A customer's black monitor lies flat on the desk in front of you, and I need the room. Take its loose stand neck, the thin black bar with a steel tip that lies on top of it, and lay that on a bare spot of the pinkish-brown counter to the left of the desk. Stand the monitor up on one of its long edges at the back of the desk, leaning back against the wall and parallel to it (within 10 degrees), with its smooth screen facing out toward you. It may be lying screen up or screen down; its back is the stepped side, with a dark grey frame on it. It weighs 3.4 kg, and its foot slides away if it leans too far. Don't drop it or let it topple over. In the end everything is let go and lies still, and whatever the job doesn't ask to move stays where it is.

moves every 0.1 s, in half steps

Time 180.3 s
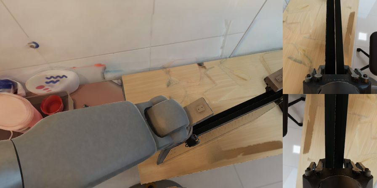C563 R621653327526596509460503591044e609535242 L542653295541590518541499409043e446535242

R503494506 L503492506
R502498502 L504496502
L504496502
L502496502
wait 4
R498498504 L499498506
R497496508 L497496512
R492496517500502500490 L492496519500502500490
R490498521 L490498525
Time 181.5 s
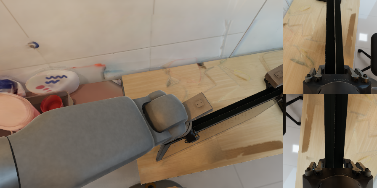C563 R621651330527596510461502592044e608535244 L542651298541589518540500408043e445536243

R493500513 L492500517
R493498513 L492500515
R490500515498502500490 L490502519498502500490
R488500521 L487500527
R492498517 L492500519e506500503
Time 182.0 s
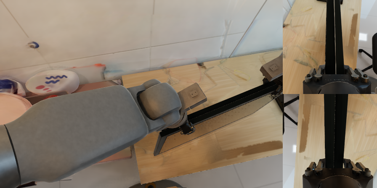C563 R619651335527596509462502592044e607535248 L540650304542589518539500408043e443537245

R492500515500502502490 L492502517e508498501
R490502517 L490504521500502502490
R488502523 L487504527
R488500523 L487504527
R488502521500502500490 L488506525498502500490
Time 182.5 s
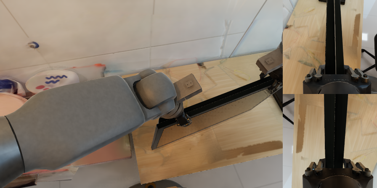C563 R618651340527596509463501593044e606535253 L537650310542589518538501407043e443538247

R488502519 L488506525
R486502523 L487504527500502502490e509500507
R488500523500502502490 L487504527e514498505
R490502517 L490504519
R490500517 L490504519
